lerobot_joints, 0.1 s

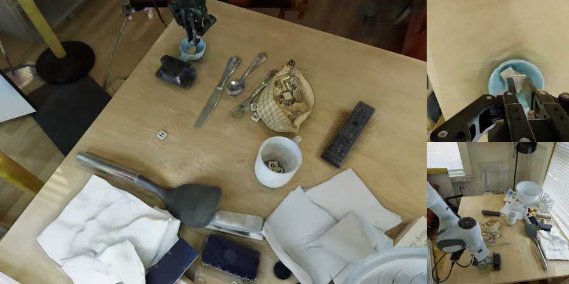R joints 6 10 -12 -162 10 172 20, 355 -55 54, 0 0 -100, 57 82 0, 17. Camera 961 -1 596, -47 0 -88, 0 100 0
{"j1.pos": 6.0, "j2.pos": 10.0, "j3.pos": -12.5, "j4.pos": -161.9, "j5.pos": 9.9, "j6.pos": 172.1, "j7.pos": 20.0, "grip.pos": 19}

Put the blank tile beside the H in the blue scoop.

{"j1.pos": 6.1, "j2.pos": 10.2, "j3.pos": -12.4, "j4.pos": -161.6, "j5.pos": 9.9, "j6.pos": 171.6, "j7.pos": 20.0, "grip.pos": 1}
